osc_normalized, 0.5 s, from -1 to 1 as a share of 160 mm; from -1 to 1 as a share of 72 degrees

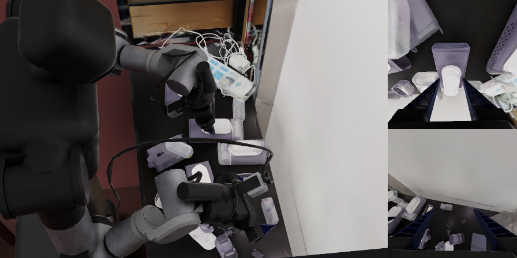R 434 -207 229, 78 16 -61, 19 -98 -1, 103. L 379 149 55, 21 -3 -98, 15 99 0, 59. Camera 196 -628 1325, 8 52 -85, 99 -16 0

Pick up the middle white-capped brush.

[0.000, 0.000, 0.000, 0.000, 0.000, 0.000, -1.00, -0.001, 0.001, -0.032, 0.000, 0.000, 0.000, -0.11]
